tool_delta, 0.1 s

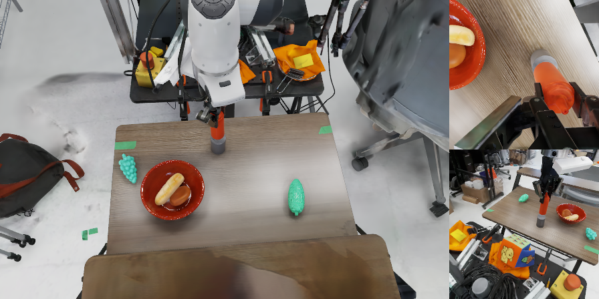R -19 700 440, 0 100 0, 45 0 89, 33. Camera 862, 0 89 45, 100 0 0

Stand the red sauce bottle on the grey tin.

R500501504500500500467
